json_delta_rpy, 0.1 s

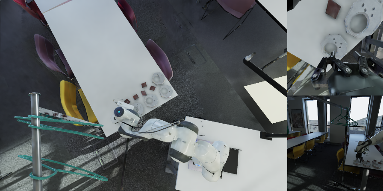R 660 -159 68, 0 0 -100, -99 12 0, 73. Camera 469 -36 1442, 6 -25 -97, -98 -22 0

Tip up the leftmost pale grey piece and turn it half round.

{"arm": {"position": {"x": 0.6, "y": -0.3, "z": -1.0}}}
